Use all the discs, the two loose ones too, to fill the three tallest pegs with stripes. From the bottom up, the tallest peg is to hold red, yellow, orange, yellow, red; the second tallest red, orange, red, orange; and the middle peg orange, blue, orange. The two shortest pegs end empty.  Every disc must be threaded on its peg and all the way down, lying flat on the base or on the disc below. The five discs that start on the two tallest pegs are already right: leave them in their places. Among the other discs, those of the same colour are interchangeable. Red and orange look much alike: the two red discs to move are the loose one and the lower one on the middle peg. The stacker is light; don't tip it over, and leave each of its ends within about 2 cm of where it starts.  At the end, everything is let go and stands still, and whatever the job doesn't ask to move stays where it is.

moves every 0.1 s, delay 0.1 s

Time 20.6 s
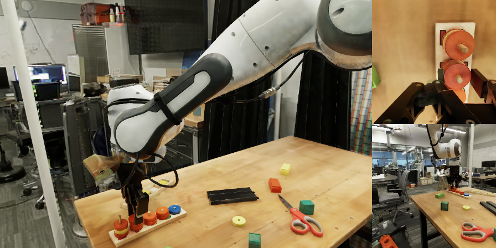C514 R463601397500600500443500582036e563488349

hold
R501500499500500500524
R501500499500500500524
R501500499500500500524
R500499500500500500518
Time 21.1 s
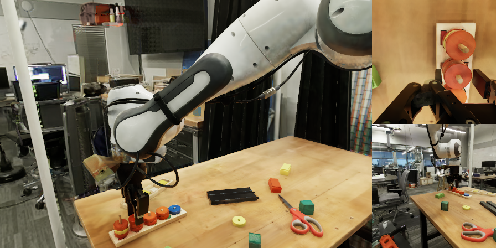C514 R464601396500600499443501582050e563488349

R500499500501500500510
hold
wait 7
R503492503
R505484504
R515483511
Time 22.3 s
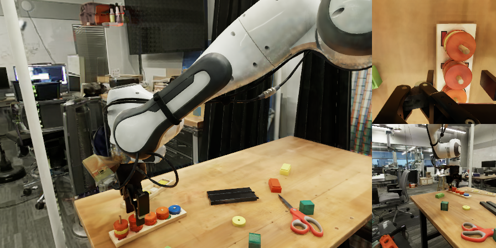C514 R463600396500600500443500582060e563487349

R523486515500499499500
R524491513
R523501509
R519507505
R516510502498498500500
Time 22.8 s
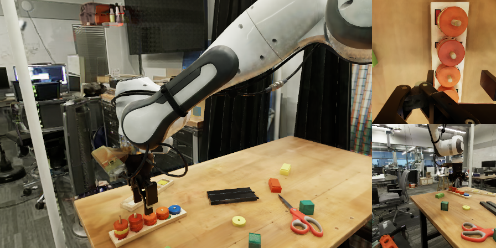C514 R469597402501600502443499582060e566485348

R510508500498498501500
R506508499498498502500
R503507499
R502509499
R501510499
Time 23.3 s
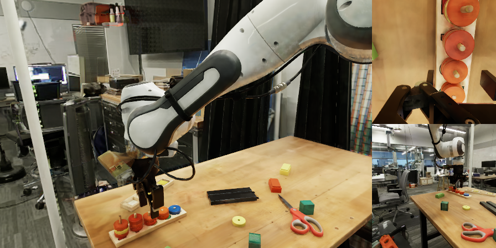C514 R472600402502600501442500581060e566485348

R500511499
R499511500
R498509500
R497507500
R497506500
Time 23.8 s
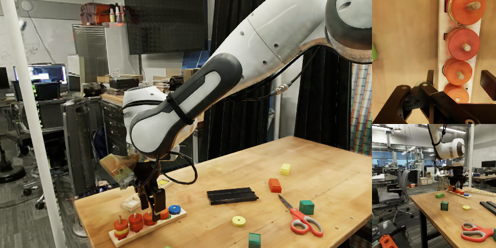C514 R473602402502600501442500581060e566485349

R497505500
R497505500
R498504500
R499502501
hold
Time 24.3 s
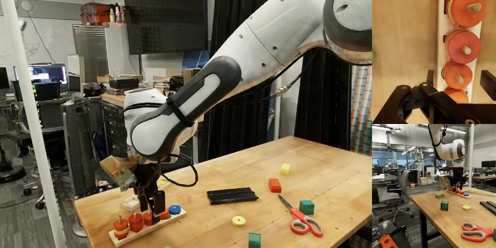C514 R472604402500600500441500581060e566486349

hold
R499498499
R499498499
R499498499
R499498499
R499498499
hold
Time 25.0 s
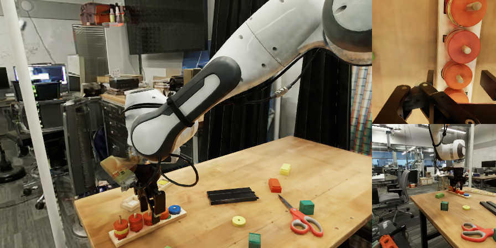C514 R472604402500600500441500581060e566486350

hold
hold
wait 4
R501500500500501499490
R501500500500501499490
R501500500500501499460
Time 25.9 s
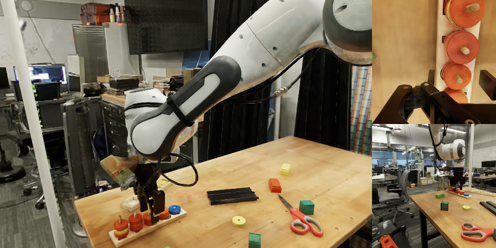C514 R472604402500600500441500581050e566486350

R501501500500501499460
R501501500500501499460
R501501500500500500460
R500501500500500500465
R500501500500500500465
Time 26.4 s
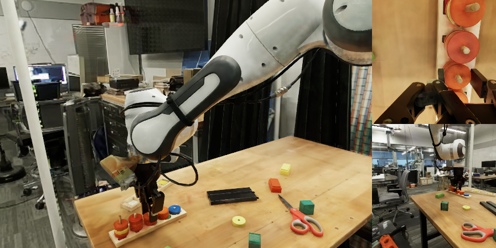C514 R472603402500600500441500581035e566486350

R500501500500500500465
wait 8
R501499499
R502498498500500499490
R502495498
R502492498
R502487498
R501482499
R501478499
R500475499
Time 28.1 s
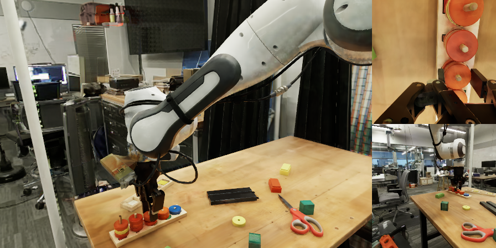C514 R472601403501600499442501581035e567485349

R499473497501500501490
R498471495502499503490
R495476488506499509490
R493482482509499514490
R498489482508499512490
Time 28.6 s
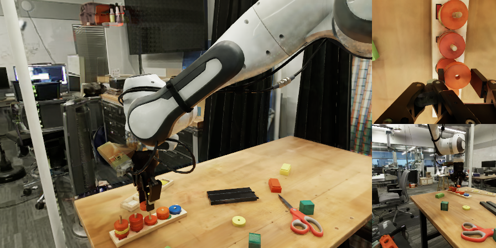C514 R468594402494600503442494581035e569482346

R502495480508500511490
R502496482507500510490
R500497484507500509490
R501497486506500507490
R501498491505500505490
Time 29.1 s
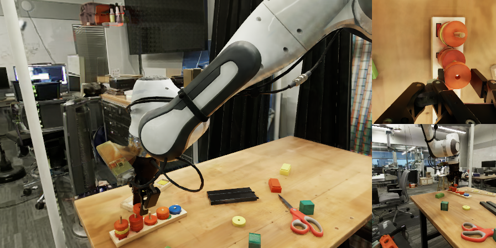C514 R466594397482598509444482581035e571479341

R500499495504500503490
R499500498503500501490
R498502500503500501490
R497502500503500501490
R498502501503499501490
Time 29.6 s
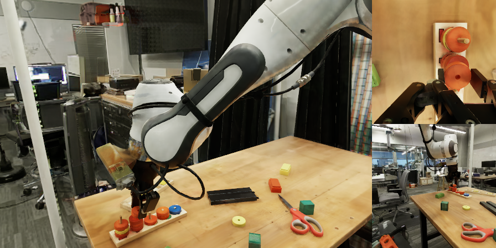C514 R466595395481598510444480581035e571478340

R498502501503499501490
R498501502503499501490
R498501502503499501490
R498501502503499501490
hold
hold
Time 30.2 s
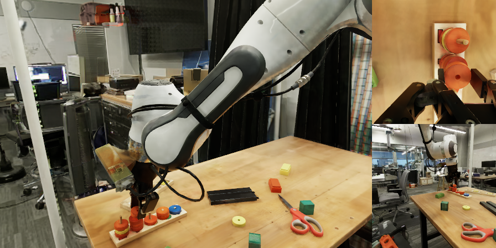C514 R465595396480597512444479580035e571478340

hold
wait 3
R500500501
R500500502
R499501502
R499501502
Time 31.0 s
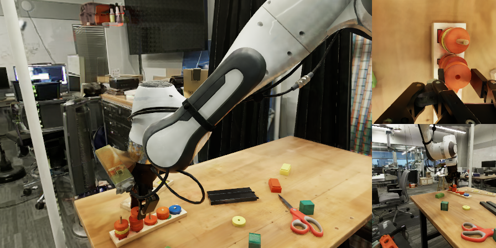C514 R465596396480597513444478580035e571478340

R498501502
R497501502
R496501502
R495501502
R495501502
R494501503
R494501503
R493501504
R492501504
R492501504
R492501505
R492502505
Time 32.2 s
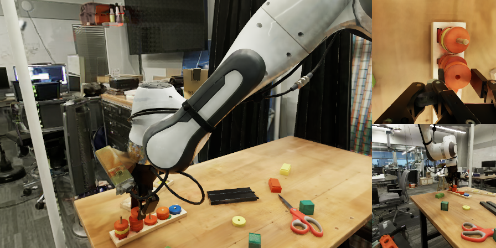C514 R465596396480597513444478580035e571479341

R492502505
R492502504
R492503504
R492504503
R492504503
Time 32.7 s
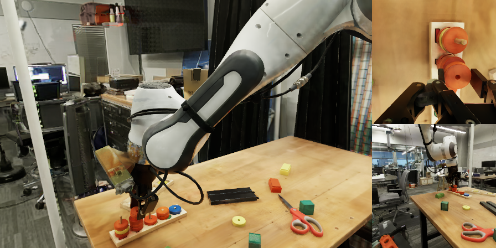C514 R464596397480597513444477580035e570479341

R493504503
R493504503
R494504502
R494504502
R495504502
R497502503
R498500502
hold
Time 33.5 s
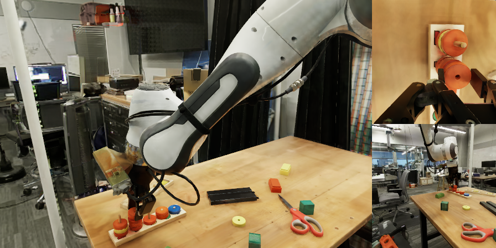C514 R463597398479597513444477580035e569480342

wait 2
R502500499
R502500499
R501501500499500498490
R500503500498501497490
R500504500497501495490
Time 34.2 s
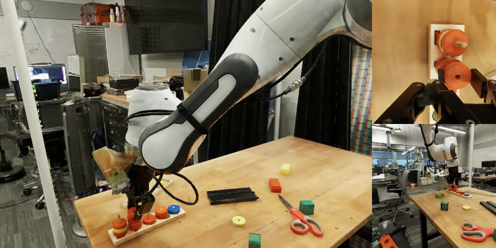C514 R463597398480597512444479580035e568481343

R500505500496501494490
R500505500495501494490
R500506500495501493490
R500506499494502493490
R501506499494502493490
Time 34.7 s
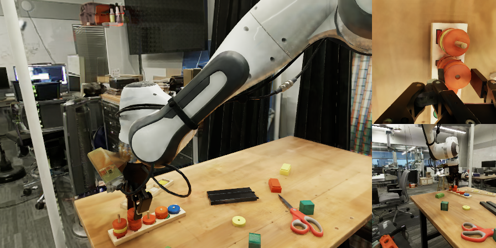C514 R463598398489599509443486581035e566483344

R501506498494502493490
R502506497493502494490
R502505497493502494490
R502505496493502494490
R503503495494502495490
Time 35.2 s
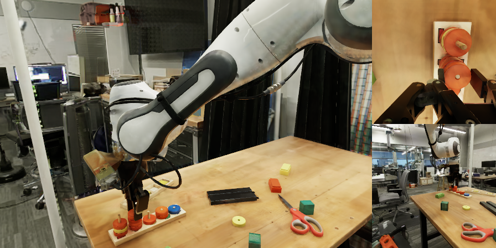C514 R463598398498600504443495582035e564485346

R503500494495501497490
R502500494496501499490
R502500495497501500490
R502500495497501500490
R502500495497501500490
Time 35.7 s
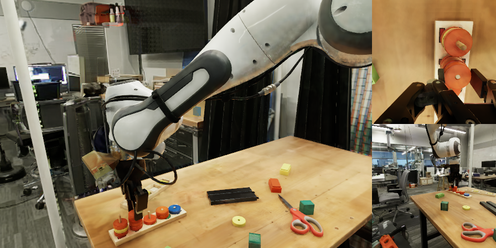C514 R463598398500600502444498582035e562487347

R502500495497501500490
R501500495
R501500495
R501500496
R501500497
R501500497
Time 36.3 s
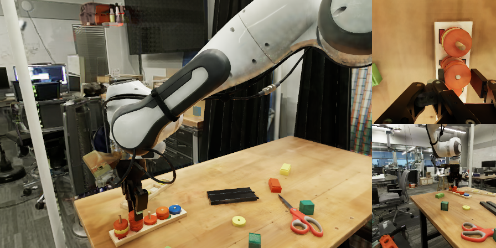C514 R464598397500600500445500584035e562487347

R500499498
hold
hold
hold
hold
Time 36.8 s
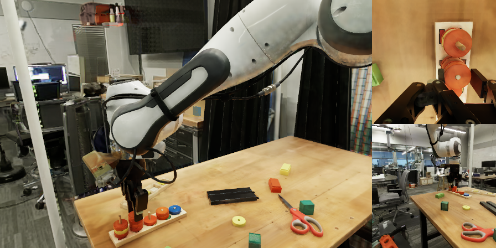C514 R464598397500600500444501583035e562487347

hold
hold
R501499500500500500525
R501499500500500500525
R501499500500500500525
R501499501501500501518
